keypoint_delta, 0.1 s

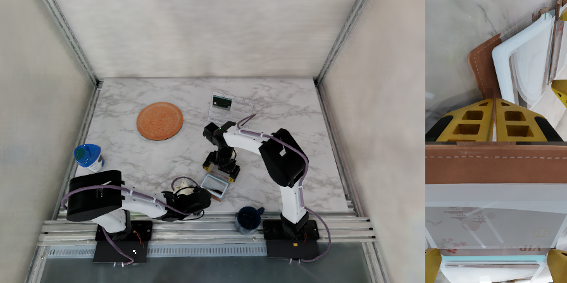R 35 933 388, -11 96 -27, 90 -2 -44, 85. L -13 942 305, 47 72 51, 49 -69 53, 0. Camera 954, 1 86 51, 100 -1 0

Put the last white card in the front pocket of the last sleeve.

R502500505505500504496502507 L500500500500500500500500500
